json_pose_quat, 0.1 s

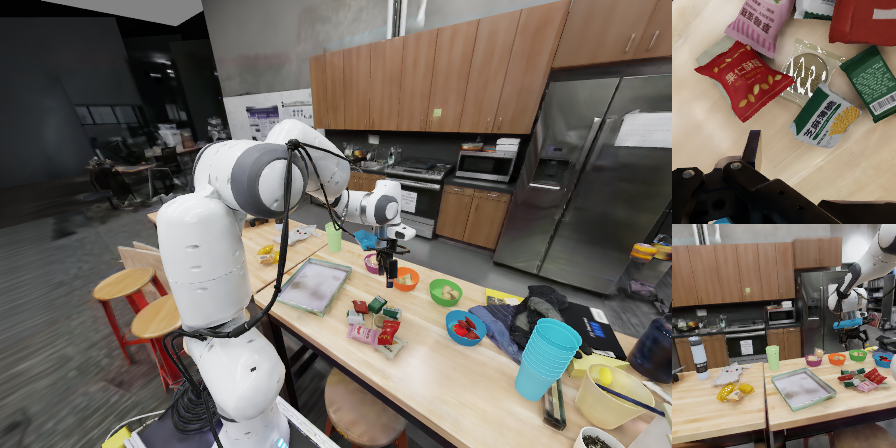R 481 -128 163, -21 -9 -97, 77 61 -22, 88. Camera -127 -335 701, 75 49 -44, 52 -85 -5
{"arm": {"position": [0.481, -0.128, 0.163], "rotation": [0.075, -0.436, -0.893, 0.086], "gripper": 0.088}}

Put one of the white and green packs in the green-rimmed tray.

{"arm": {"position": [0.511, -0.142, 0.130], "rotation": [0.109, -0.543, -0.825, 0.113], "gripper": 0.083}}
